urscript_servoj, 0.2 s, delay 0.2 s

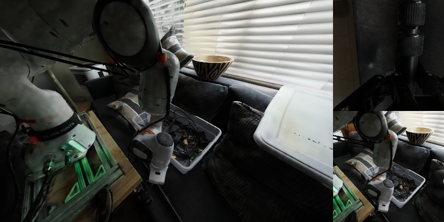R joints -37 70 -3 -129 27 186 30, 179 -240 -298, -24 8 -97, 97 -7 -24, 25. Camera 101 -474 369, 52 60 -61, 72 -69 -6
servoj([-0.6521, 1.2220, -0.0461, -2.2483, 0.4730, 3.2524, 0.5174])
rq_move(181)

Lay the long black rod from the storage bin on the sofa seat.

servoj([-0.6353, 1.2121, -0.0497, -2.2600, 0.4853, 3.2531, 0.5226])
rq_move(116)
